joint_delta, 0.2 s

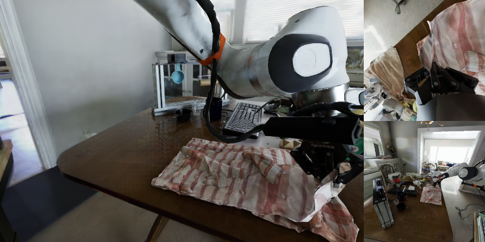R joints -36 71 11 -54 -31 135 -14, 690 -441 53, 6 -28 -96, 2 96 -28, 8. Camera 276 -529 334, 51 78 -37, 83 -55 -3

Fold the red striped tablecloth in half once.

R498498500496501502502492
